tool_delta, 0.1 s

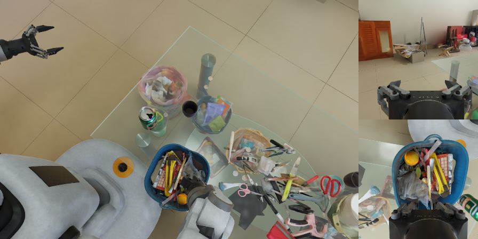R 38 863 59, -9 91 39, -87 -27 42, 27. L -463 836 577, 85 27 46, 48 0 -88, 102. Camera 1001, 0 96 28, 100 0 0

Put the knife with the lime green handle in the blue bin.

R494495494501499500501
